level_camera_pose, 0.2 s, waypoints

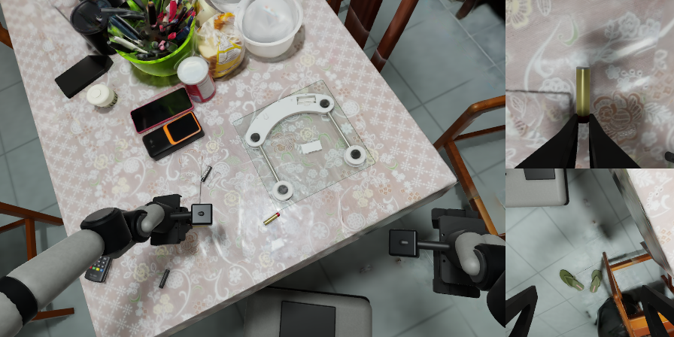R 265 658 43, 2 100 1, 13 -2 99, 89. L -234 763 116, 25 97 0, 4 -1 -100, 9. Camera 809, -10 95 31, 99 11 0
R566665261502600501513498599089 L441691279525597500504499400009

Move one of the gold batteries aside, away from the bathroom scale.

L441691279526597501504500400003
